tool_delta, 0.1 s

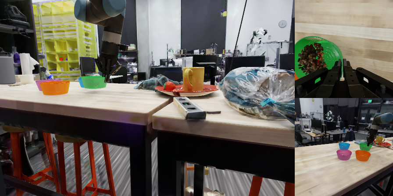R -184 67 840, -22 97 8, 92 23 -31, 3. Camera 131, 0 19 98, 100 1 0

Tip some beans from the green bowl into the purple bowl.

R500500502500500500497
